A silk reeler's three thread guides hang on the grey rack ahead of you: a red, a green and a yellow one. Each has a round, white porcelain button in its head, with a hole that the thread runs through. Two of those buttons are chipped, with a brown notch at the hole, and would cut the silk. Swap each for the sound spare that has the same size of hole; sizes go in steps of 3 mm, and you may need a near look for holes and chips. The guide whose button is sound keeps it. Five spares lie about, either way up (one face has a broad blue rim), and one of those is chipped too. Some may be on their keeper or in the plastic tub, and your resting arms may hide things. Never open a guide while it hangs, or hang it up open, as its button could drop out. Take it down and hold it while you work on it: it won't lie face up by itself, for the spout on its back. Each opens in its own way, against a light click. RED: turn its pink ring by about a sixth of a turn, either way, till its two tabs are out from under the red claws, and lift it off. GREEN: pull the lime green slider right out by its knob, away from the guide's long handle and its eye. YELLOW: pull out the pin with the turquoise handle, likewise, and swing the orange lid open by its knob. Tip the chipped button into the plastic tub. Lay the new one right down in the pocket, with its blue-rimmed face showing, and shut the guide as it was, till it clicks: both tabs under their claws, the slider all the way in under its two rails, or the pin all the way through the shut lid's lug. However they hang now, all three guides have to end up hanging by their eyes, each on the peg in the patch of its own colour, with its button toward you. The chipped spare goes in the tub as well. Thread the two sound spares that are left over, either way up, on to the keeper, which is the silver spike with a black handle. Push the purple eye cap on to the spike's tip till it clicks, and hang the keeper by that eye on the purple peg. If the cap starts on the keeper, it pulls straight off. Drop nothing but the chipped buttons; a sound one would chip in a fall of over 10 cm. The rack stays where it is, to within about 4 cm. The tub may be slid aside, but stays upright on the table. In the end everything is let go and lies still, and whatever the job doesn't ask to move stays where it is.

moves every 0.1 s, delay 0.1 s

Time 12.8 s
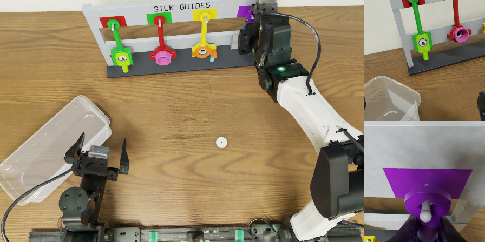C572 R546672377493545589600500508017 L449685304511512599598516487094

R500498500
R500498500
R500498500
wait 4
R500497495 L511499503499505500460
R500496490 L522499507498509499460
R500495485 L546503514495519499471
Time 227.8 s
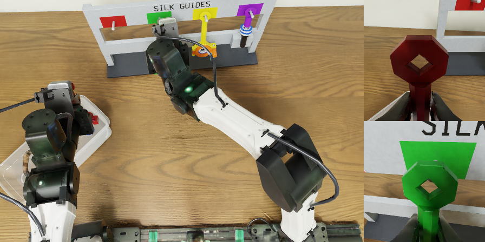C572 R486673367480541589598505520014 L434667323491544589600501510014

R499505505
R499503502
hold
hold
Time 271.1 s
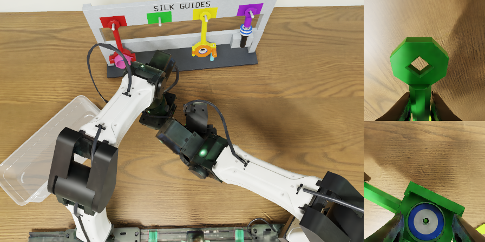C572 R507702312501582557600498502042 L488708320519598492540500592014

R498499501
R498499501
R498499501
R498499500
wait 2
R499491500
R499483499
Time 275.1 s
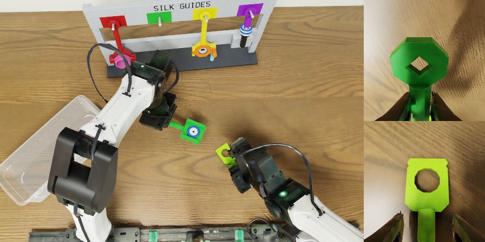C572 R537722293470582549585499553042 L488708320519598492540500592014

R499506496
R499503497
R499503498
R499503498
R499503498
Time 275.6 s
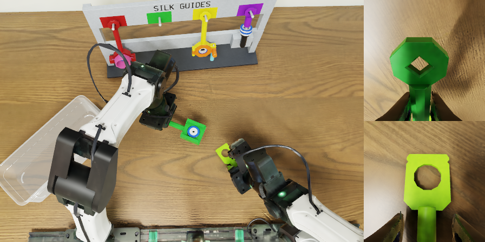C572 R537723292470583548585499553042 L488708320519598492540500592014

R500502498
hold
hold
R499500499499500500460
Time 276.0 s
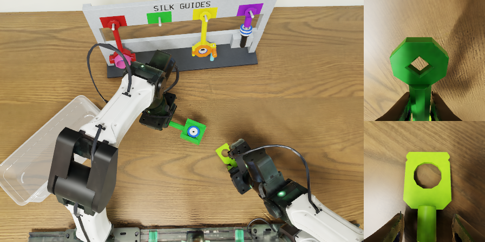C572 R537723292471583548585499553042 L488708320519598492540500592014

R499500499499500500460
R499500500500500500482
R499500500500500500485
R499500500500500500485
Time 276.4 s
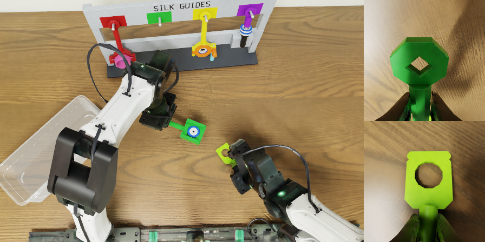C572 R537723292471583547584499554015 L488708320519598492540500592014

R500500500500500500485
R500490500
R500479500
R499459510502488502490
R496443521505476504490
R490437532509463507490
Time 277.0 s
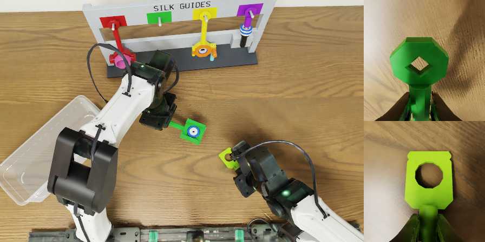C572 R540719290472587540582501557015 L488708320519598492540500592014

R486442531511452508490
R480458524510454507490
R474468521510459508490
R473477517509472507490
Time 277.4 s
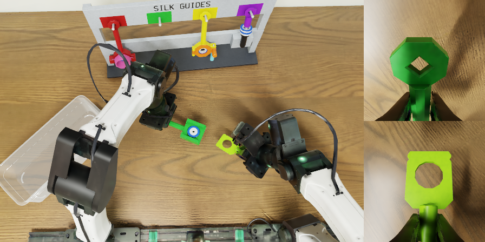C572 R537706298454585528557504582015 L488708320519598492540500592014

R477484514508484505490
R485488510506492504490
R490488509505496503490
R494487509505498503490
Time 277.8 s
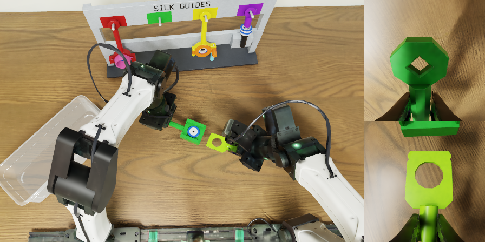C572 R532705300447582522542503591015 L488708320519598492540500592014

R495487510505498503490
R495487510505498503490
R495487510505498503490
R497490508504499502490
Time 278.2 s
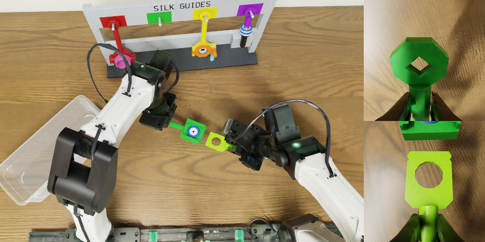C572 R531703301446581523541501591015 L488708320519598492540500592014

R499494504
R500497502
R500498502
R500498501
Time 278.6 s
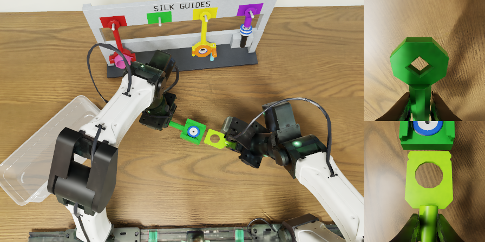C572 R531702302445580524540500592015 L488708320519598492540500592014

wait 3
R496499501
R492498501501499500490
R493499500
R496501500
R499502499
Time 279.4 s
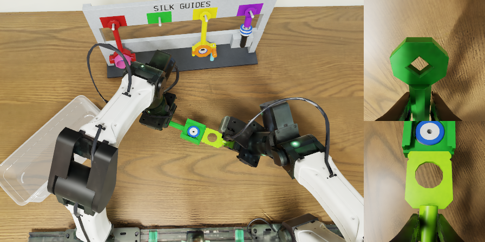C572 R529701303444579524538499592015 L488708320519598492540500592014

R499502499
R497502500
R495502502
R497502502
R499504501
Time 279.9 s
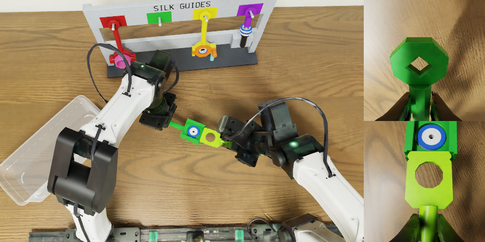C572 R527700303443579525538498593015 L488708320519598492540500592014

R501505500
R501505500
R501505500
R501505500
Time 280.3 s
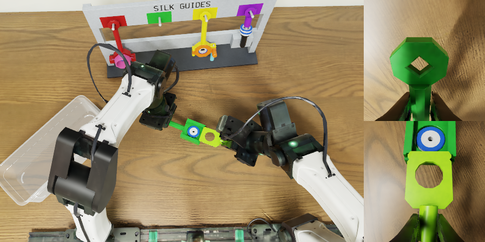C572 R527700303444579525538499592015 L488708320519598492540500592014

R501504500
R501502500
hold
hold
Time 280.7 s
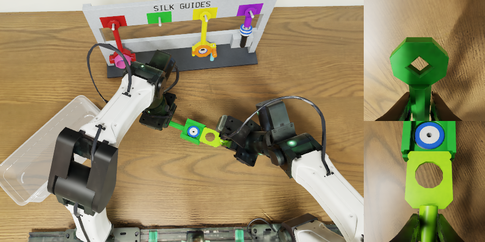C572 R528701303445580524539499592015 L488708320519598492540500592014

hold
R497502500501501502490
R495503501502501503490
R492505500502502504490
R490507497500501505490 L502502497
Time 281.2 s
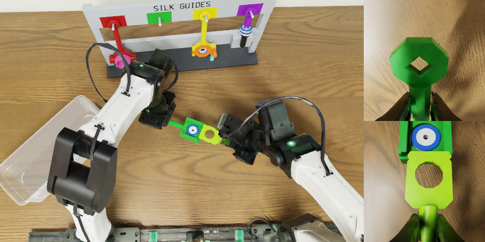C572 R527701305445578528541496591015 L487707321518598494539498592014

R486506497499501505490 L504502496
R483505499499500504490 L505502495498501498490
R479503500499499504490 L508501494497502497490
R477501501499498504490 L511501492497502495490
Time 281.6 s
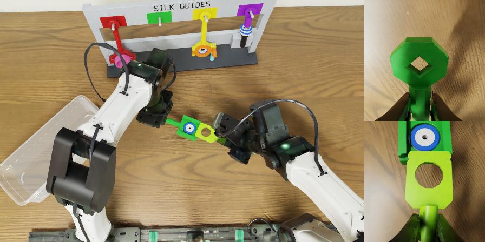C572 R524703307445578531544496590015 L484708323513599497537498593014

R476499501499497505490 L515500491496503494490
R476496502499497505490 L519500489495503492490
R474490502501495506490 L528498485493504487490
R473483503502493508490 L535498481492505484490
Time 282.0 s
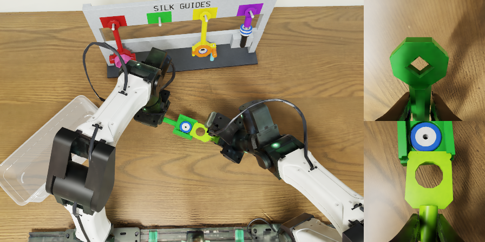C572 R519705307445578529544498590015 L483708323511599497538498592014

R477480504504494509490 L537497479492505484490
R474476505505493510490 L543496476490506482490
R475476504505493510490 L544496476490505482490
R475477504504493510490 L543496476490505482490
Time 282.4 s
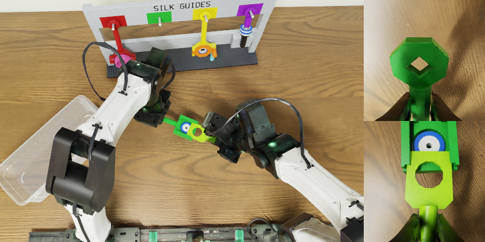C572 R519705307445578529544497590015 L483708324511599498539498592014

R482482504503495508490 L534497481492503485490
R488487504502497506490 L524499486493501488490
R491489504502498505490 L521499488494501490490
R493491503501498504490 L518500489495500491490
R493491503501498504490 L518500489495500491490
R492491503501498504490 L518500489494500491490
R492491503501498505490 L518500489494500491490
R492491503501498505490 L518500489494500491490
R492491503501498504490 L518500489494500491490
R492491503501498504490 L519500489495500491490
R492491503502498505490 L519500489495500491490
R492491503501498505490 L518500489494500491490
R492494504502497506490 L518500489494500491490
R492496505502497507490 L518500489494500491490
R491499505503496509490 L519500489495500491490
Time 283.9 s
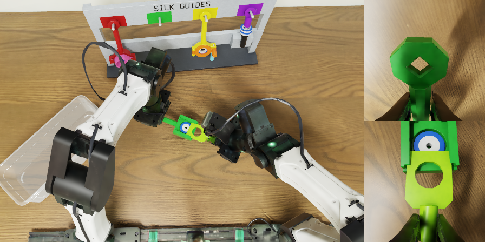C572 R518705307445578529544497590015 L482708324511599498539498592014

R492501505503496510490 L521500488495501491490
R487501503502495509490 L523500487494502491490
R483500502501495508490 L522500485494502491490
R486503500499497504490 L512501489495501495490
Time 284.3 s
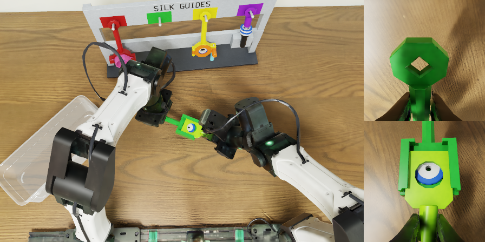C572 R515705311437572531541497591015 L485707323515599497538497592014

R486502501499498503490 L510501491495501495490
R482493502500497504490 L523500484493503490490
R479485503502495506490 L535498479491505485490
R474477504504493509490 L545496474489506481490
